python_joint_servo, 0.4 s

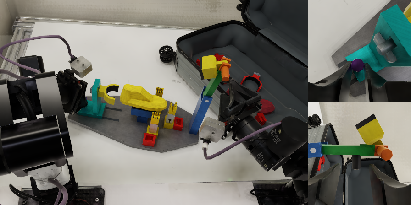R joints 85 56 16 45 57 -90, 178 -84 241, 88 48 5, -1 -8 100, 48. L joints 17 75 27 -2 47 40, 292 281 62, 63 -58 -51, -67 -74 1, 19. Camera -252 190 710, 63 -15 -76, -8 -99 13
right.servo_j([1.486, 0.976, 0.279, 0.778, 0.994, -1.570])
right.gripper.move(0.048)
left.servo_j([0.296, 1.310, 0.470, -0.035, 0.828, 0.705])
left.gripper.move(0.019)

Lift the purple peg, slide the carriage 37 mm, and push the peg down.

left.servo_j([0.289, 1.274, 0.487, -0.077, 0.820, 0.697])
left.gripper.move(0.000)
